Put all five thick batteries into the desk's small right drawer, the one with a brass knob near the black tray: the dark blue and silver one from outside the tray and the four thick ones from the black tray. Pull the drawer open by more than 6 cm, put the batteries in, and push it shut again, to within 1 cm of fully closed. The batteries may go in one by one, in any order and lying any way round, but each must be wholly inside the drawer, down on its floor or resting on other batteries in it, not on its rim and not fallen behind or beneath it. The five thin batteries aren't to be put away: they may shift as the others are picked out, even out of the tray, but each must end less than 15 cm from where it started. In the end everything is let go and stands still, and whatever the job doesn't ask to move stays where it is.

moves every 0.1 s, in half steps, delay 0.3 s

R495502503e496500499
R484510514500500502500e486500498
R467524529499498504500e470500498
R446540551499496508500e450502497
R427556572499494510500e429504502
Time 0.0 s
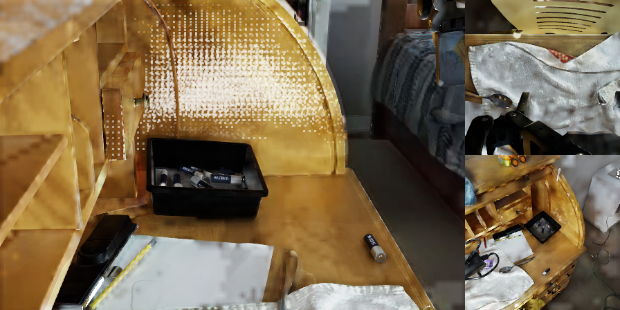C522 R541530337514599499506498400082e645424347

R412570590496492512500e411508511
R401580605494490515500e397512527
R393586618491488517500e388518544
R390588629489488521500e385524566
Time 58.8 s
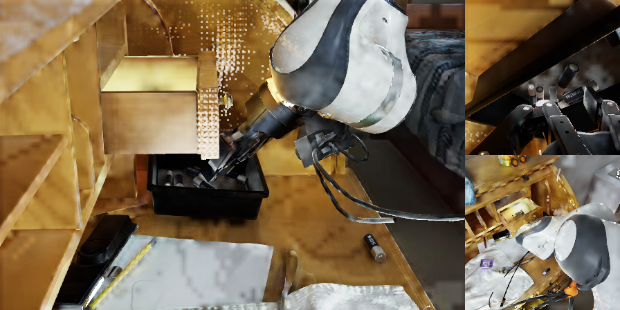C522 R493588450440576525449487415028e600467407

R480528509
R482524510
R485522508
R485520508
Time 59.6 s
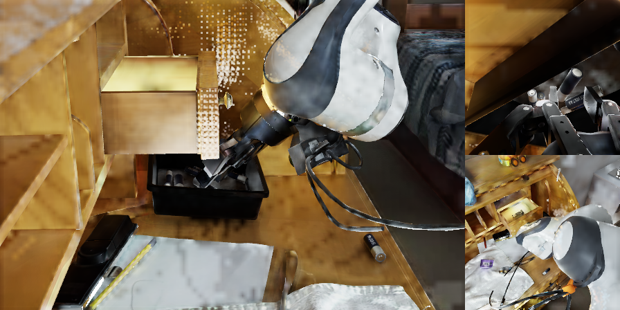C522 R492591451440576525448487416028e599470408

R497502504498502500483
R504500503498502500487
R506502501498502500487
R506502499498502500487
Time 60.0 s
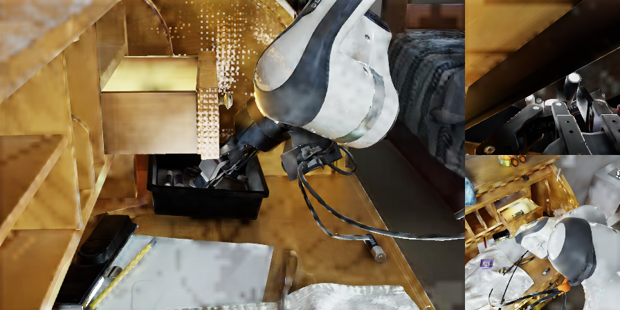C522 R490593451440576526448487416013e596472407

R506502499
R506502499
R504502499
R504502499
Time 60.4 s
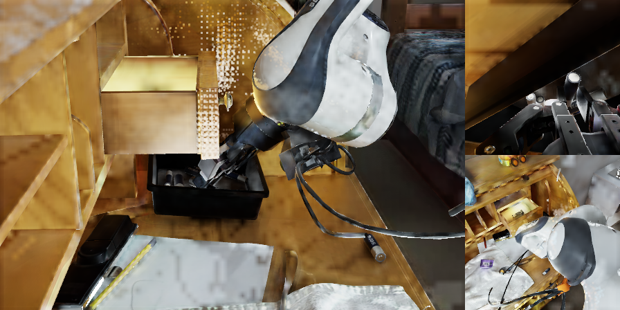C522 R489593452440576526447487416013e596472407

R504500499
R504500499
R504500499
R504500499
R504500499
R504500499
R504500499
R504500499
R515482492500498500490
R526462488
R550428475502488500490
R566394461502480500490
R576360451504470501490
R565382457506472499490
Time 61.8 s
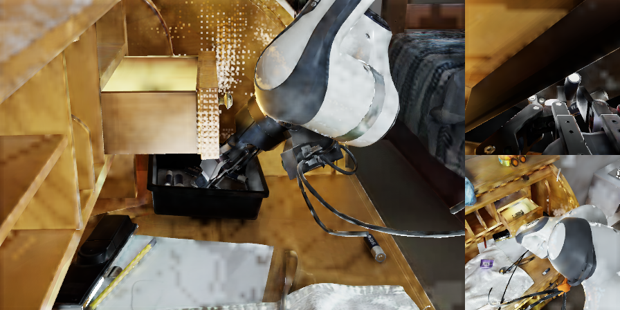C522 R491592451441576526446486417013e598471407

R570378452507468497490
R565374443509466497490
R563358433509462497490
R556344434511460496490
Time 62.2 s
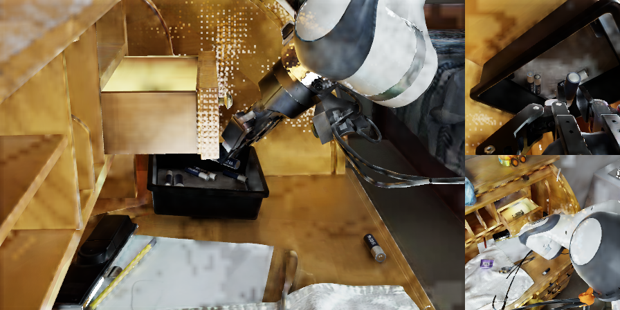C522 R498579448438576520453484413013e610460408

R550338435513458496490
R535344439515460494490
R523354443515462494490
R499380449515466494490
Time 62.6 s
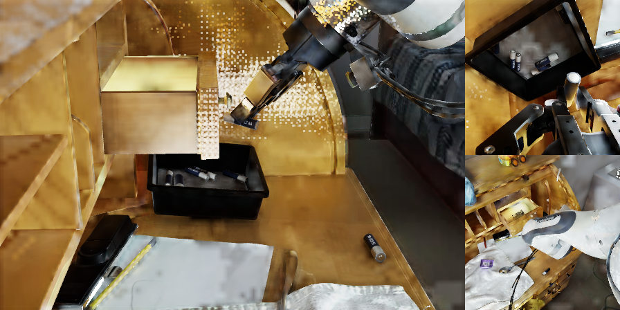C522 R504560440435575510466483408013e625447404

R480402457515468496490
R453430461515470496490
R432442466515470496490
R423450472514472498490
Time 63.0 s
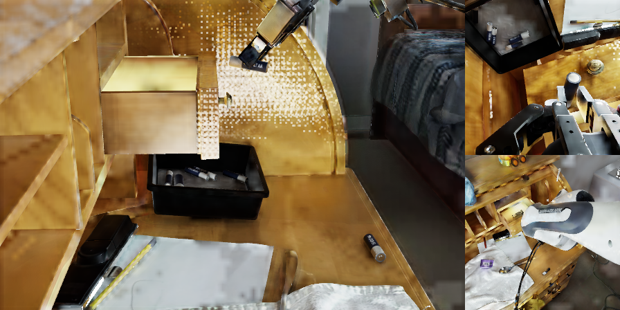C522 R505540431435576500480484403013e637438396

R413462475512472498490
R407472476512474498490
R406478478512474498490
R407492474510474499490
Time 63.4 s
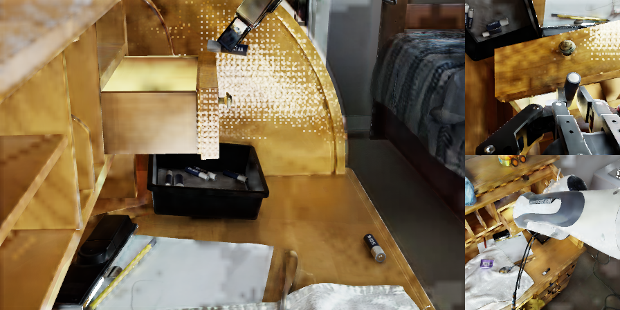C522 R498534424437578494491485401013e635437393

R409504472508474499490
R423532472506474501490
R437548476506474503490
R452548483503478505490
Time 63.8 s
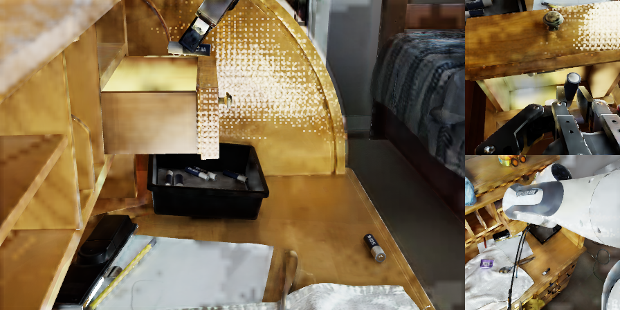C522 R487534418441580489502488401013e626439394

R457542492505482507490
R458532500505486507490
R459522504507488509490
R459512504509490509490
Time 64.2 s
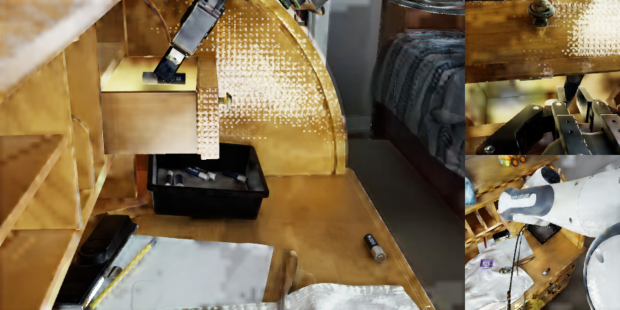C522 R480543413444581484511488401013e619444398

R461506506511492510490
R462502509511492510490
R464498509511494510490
R464498509509494509490
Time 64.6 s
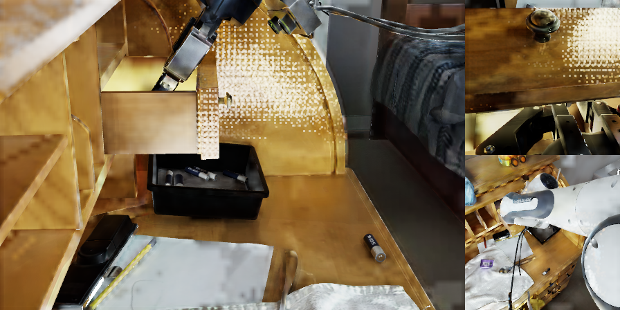C522 R478549411445581481514486402013e616449401

R464498509509494509490
R466496509509494509490
R468492509509494509490
R472486512510496512490
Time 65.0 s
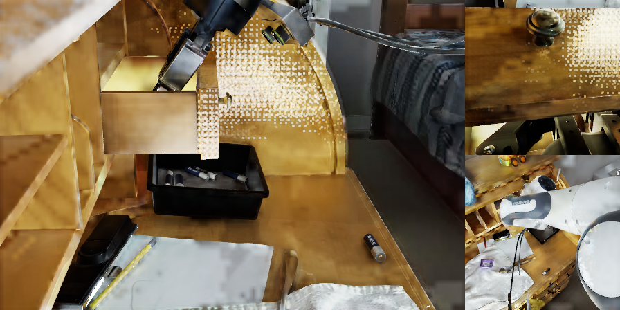C522 R477552411445582481514486402013e614450402

R474484512510496512490
R476482513511496510490
R476482509509494509515
R481484507507496507515
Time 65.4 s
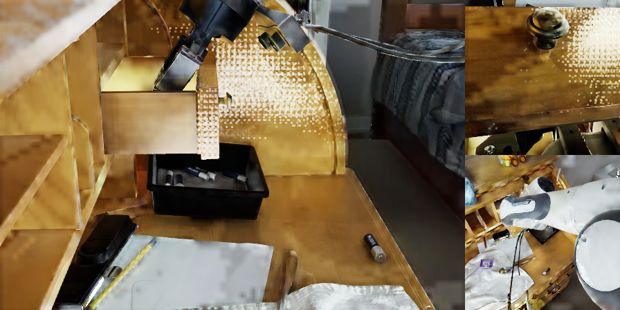C522 R476553411445581480515486402013e612452403

R485490504505496505515
R491494503502498502508
hold
hold
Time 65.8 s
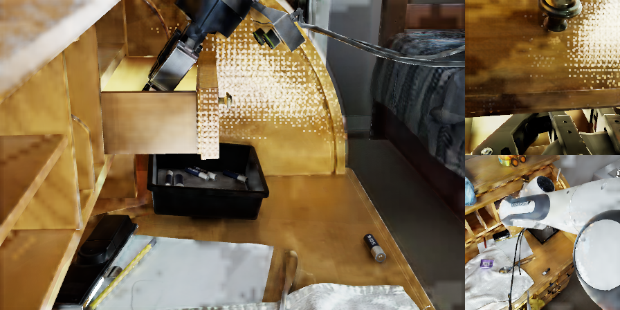C522 R473552412443580483516490402024e612452403

hold
hold
hold
hold
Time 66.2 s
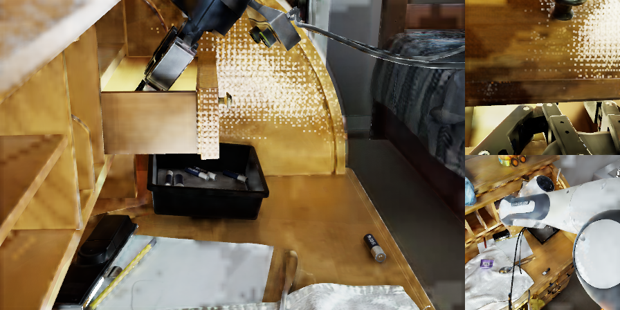C522 R472551412442580483517491402028e612452403

hold
R516476502
R527452506
R549424522504504503500
R573408537508506503500
R600416547510510501500
R620432550512512502500
R630468550514514502508
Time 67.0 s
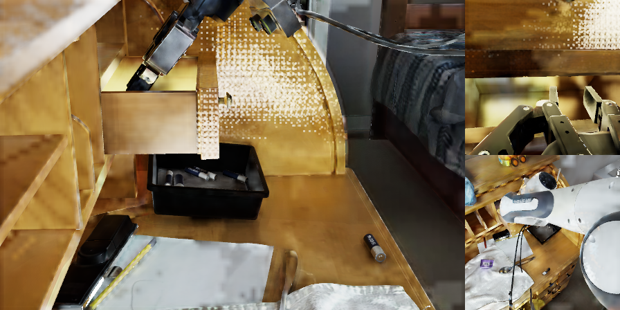C522 R473544415439578483517492402028e615451403

R634496550514514502508
R626534547512512504516
R615558545507510505510
R590588546505508507521
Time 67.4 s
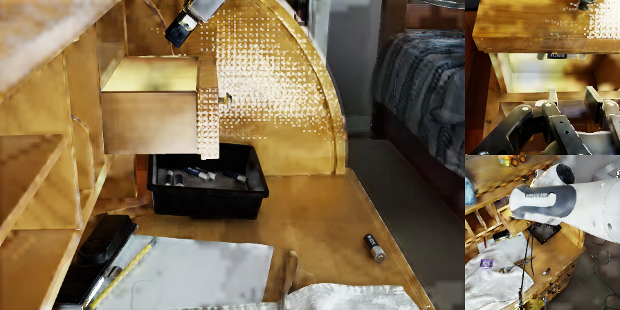C522 R485532425435575490512497401033e628444401

R568606545501506510513
R534628542500504512515
R512644540500502514506
R477650531500502514500
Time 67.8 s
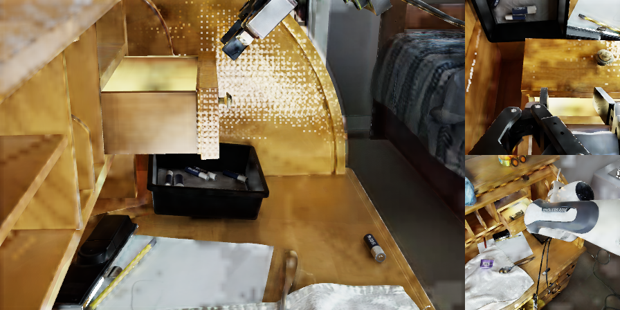C522 R500540434433574498507503400050e637443403

R451650527500502514500
R427630526500504514500
R415612530500506512500
R423584529501506510500
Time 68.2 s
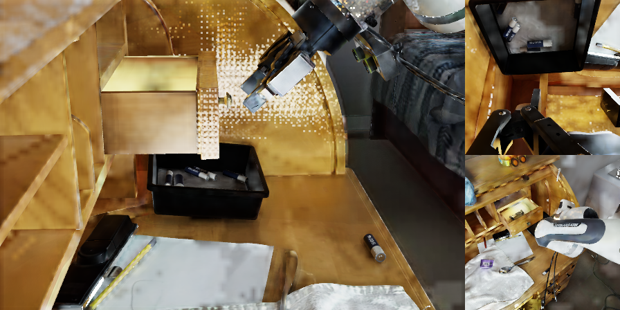C522 R504560441430571500504504400061e636455413

R433560528501506508500
R456532524503504507500
R477514521
R492502515
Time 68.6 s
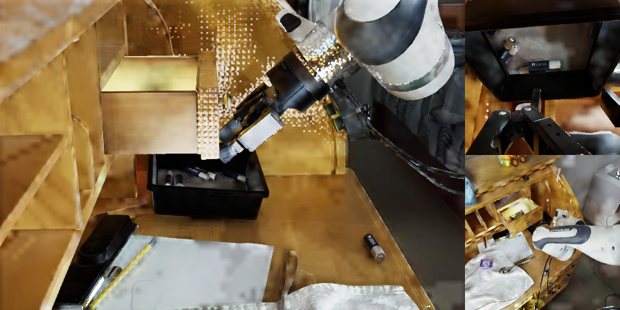C522 R494577444426568501502503400061e626471422

R498498512
R501498508
R501498504
hold
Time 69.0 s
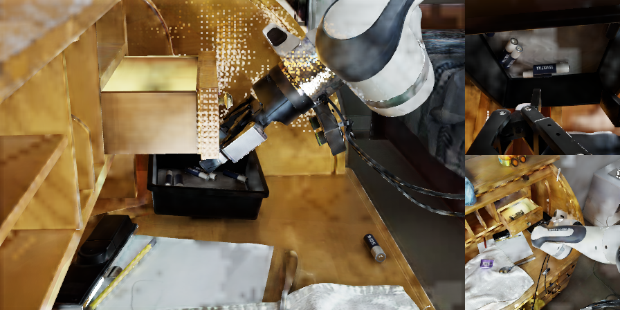C522 R490580445425566502501504400061e622477423

hold
hold
hold
hold
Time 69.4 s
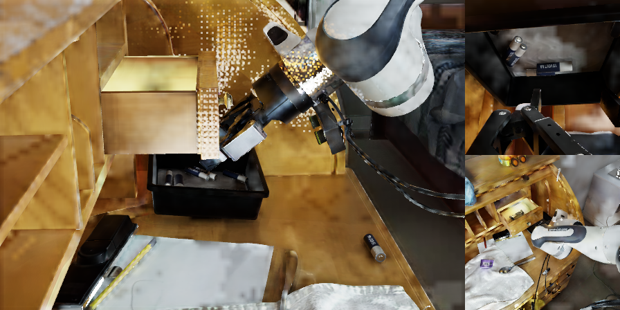C522 R490580446425566503500505400061e622477423

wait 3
R485516506
R468530509502502498500
R466530509
R458534512
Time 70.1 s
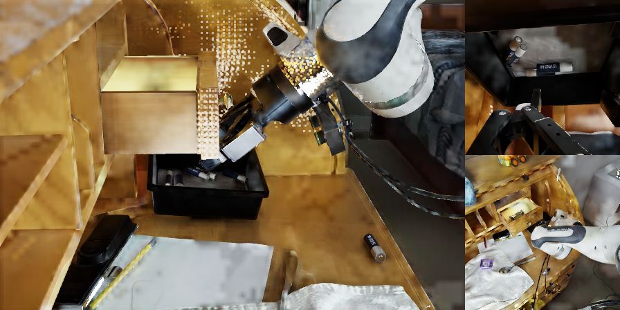C522 R490580446425566503500505400061e622477423

R457532514500504502500
R459532518499504504500
R467528517499506504500
R471526516
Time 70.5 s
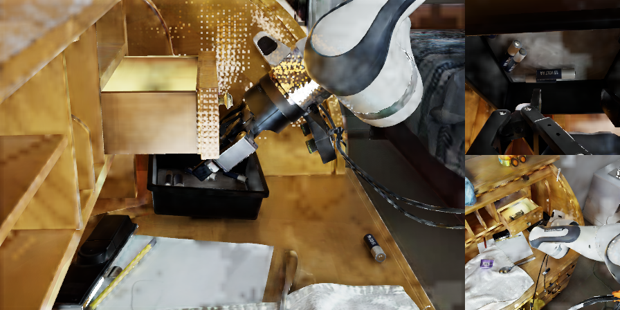C522 R486584446426567504501507400061e617479423

R476524513
R478522513
R480518511
R482518511
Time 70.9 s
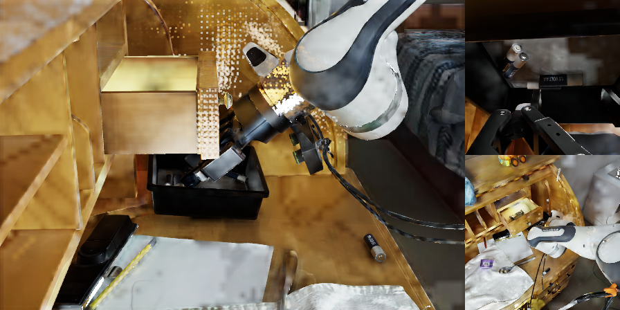C522 R483588448425566505500508400061e614484423

R482520510
R482520510
R487516508
R489510508
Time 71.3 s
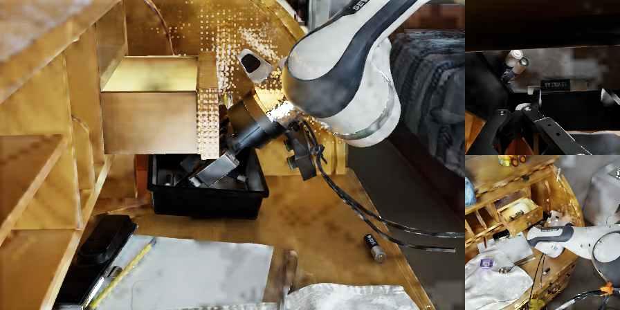C522 R481590448425566506499508400061e612486422

R491508507
R493506507
R495504505
R495506505
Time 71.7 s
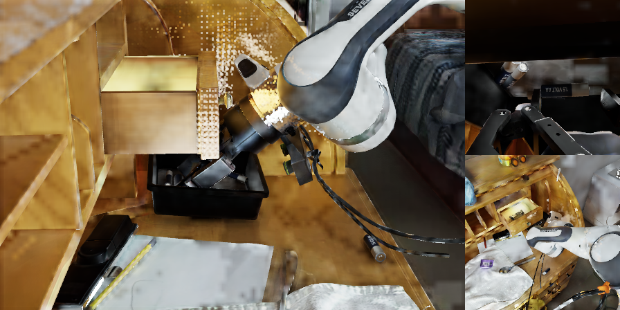C522 R480591448425566506499508400061e611488422

R495504505498500500460
R495504503498500500460
R496502501498500500460
R498502498498498500460
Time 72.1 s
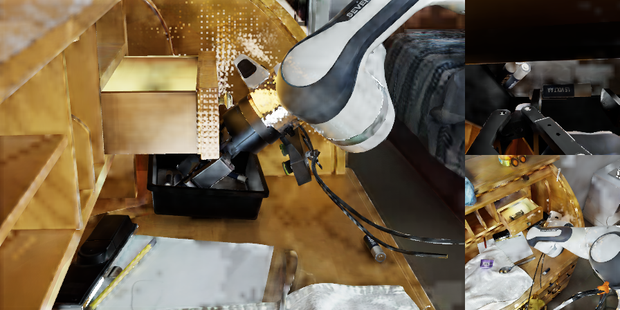C522 R479592449425565506499508400060e611488422

R501502496498498500460
R501502496498498500460
R501502496
R501502496
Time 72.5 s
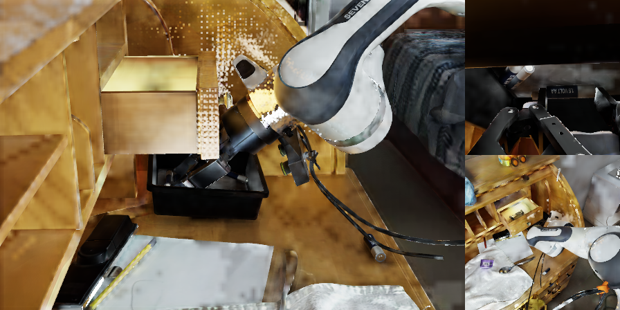C522 R479592450424565507498508400049e610489422

R501502496
R503502496
R503502496
R504502499
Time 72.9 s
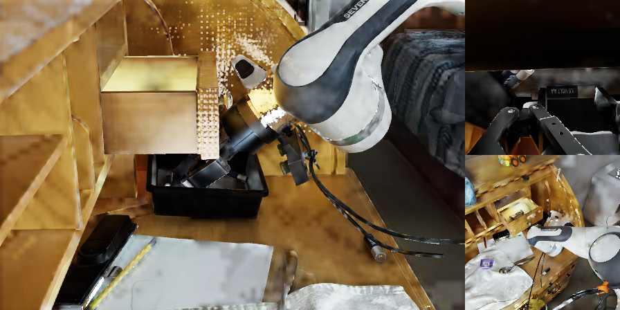C522 R479592450424565506499508400049e610489423

R504502499
R504502499
R504502499
R504502499
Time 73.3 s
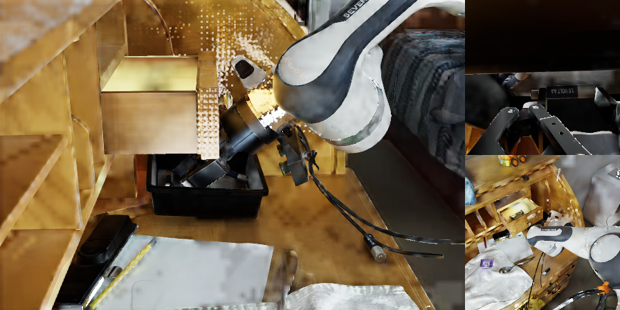C522 R478592449424565506499508400049e611490423

R504502499
R504502499
R504502499
R504502499
R504502499
R504502499
R519482497
R531464495
R563434485499498494490
R588406479499496492490
R605378471500494488490
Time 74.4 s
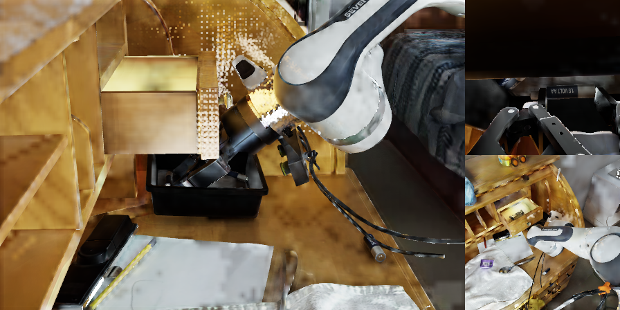C522 R479592449424565505499507400049e612489423

R616360465500494484490
R594390469502496486490
R584388464502498484490
R575384461501500482490
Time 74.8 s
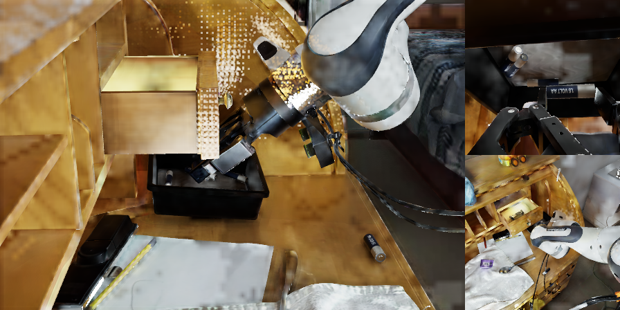C522 R488583447425566502501504400049e620480424

R555360454497500481490
R545342454497502481490
R529338456499504480490
R516344458501508478490
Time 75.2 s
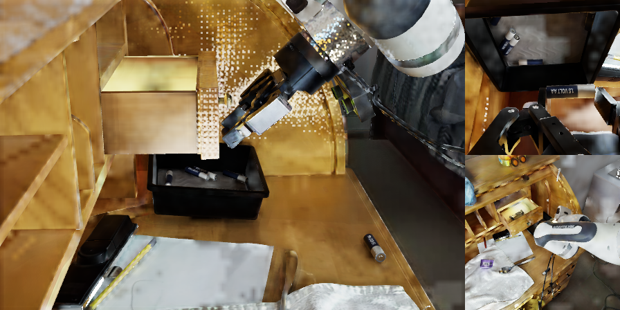C522 R499568442428570498506503400049e631463418

R494370461503508480490
R475392464503510480490
R450422470504512484490
R427440477504512488490
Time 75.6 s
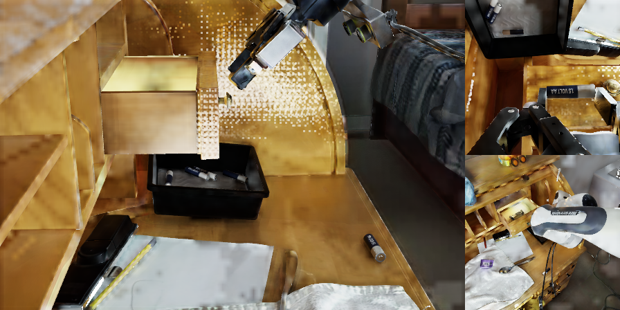C522 R501545434433574493509499400049e637447407

R431454490505512493490
R421472490505512495490
R416488494507512497490
R424490497507512497490
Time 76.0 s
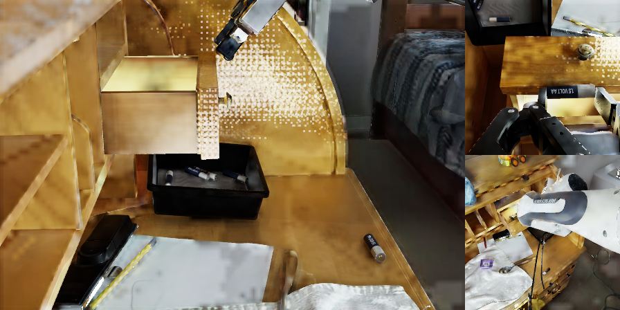C522 R496537427438578493509498400049e633439397

R420502494506510499490
R420510494506510499490
R420516494506512501490
R425522499506510503490
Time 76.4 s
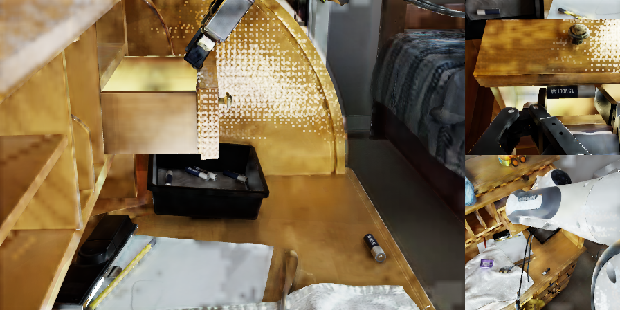C522 R487539423441581494507497400049e623440394

R433520504505510507490
R440514509505508507490
R447506514505508509490
R451498515505508509490
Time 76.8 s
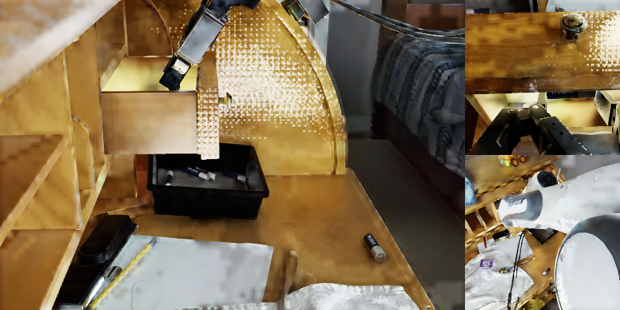C522 R481546419444583496505498400049e615443393

R455492516505508509490
R456488514507506509490
R458488512507506509490
R458488512505506509490
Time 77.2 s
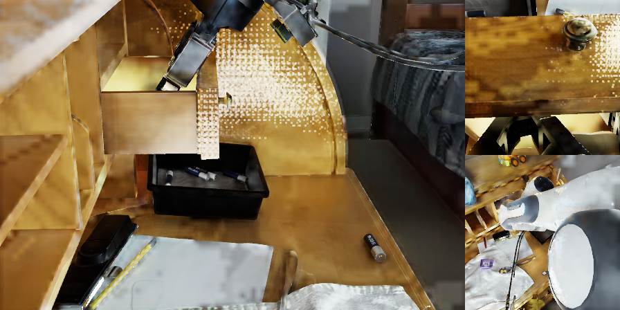C522 R478552419445583496504498400049e611446395

R460488510505506509490
R462486511505506509490
R466484509505506507490
R466484509505506507490
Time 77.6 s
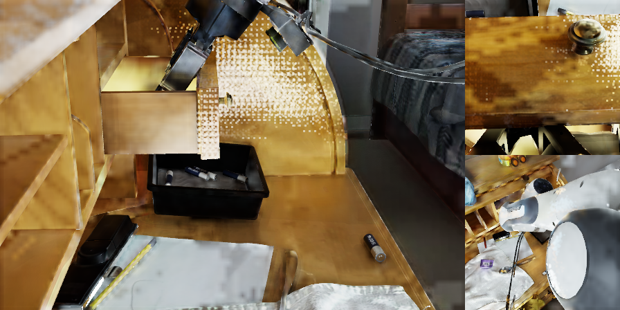C522 R477554420444583496504498400049e609447395

R469484507505506507490
R469482507505506507515
R469482507503506507515
R473482506503506507515
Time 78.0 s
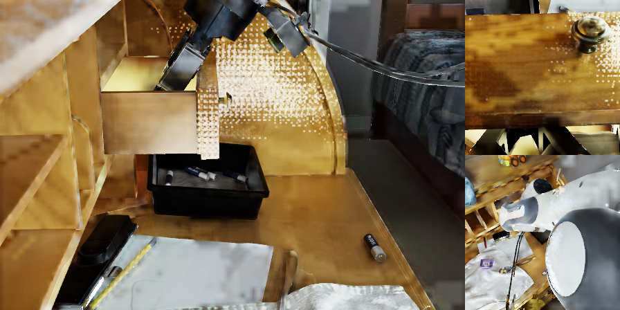C522 R476554420444583496504498400049e608448396

R479484505501506504510
R489488506
R495492503
R502494502
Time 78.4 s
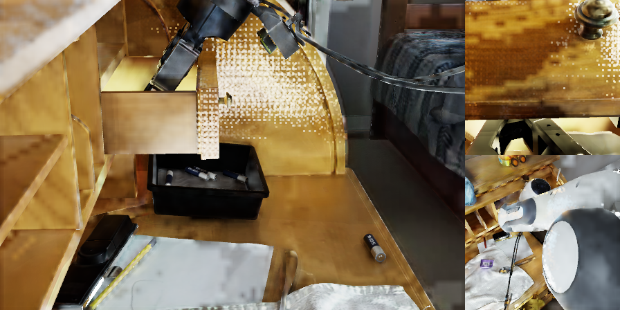C522 R473553420442582498503500400063e607449395

R504498501
R506500501
R506500499
R504500499
